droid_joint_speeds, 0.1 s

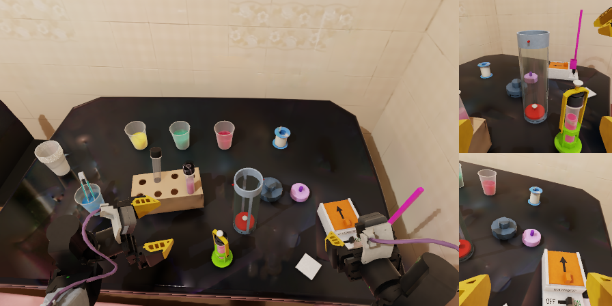R joints -38 24 31 -36 -47 -31, 215 -264 221, 92 21 -33, 27 -95 15, 68. L joints 14 51 9 37 75 4, 224 139 192, 47 -88 -2, -88 -47 0, 93. Camera -61 -31 788, 64 4 -77, 7 -100 0

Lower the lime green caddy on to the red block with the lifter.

[-0.58, 0.13, -0.31, 0.92, -0.22, 0.50, 0.27, 0.00, 0.00, 0.00, 0.00, 0.00, 0.00, 0.00]
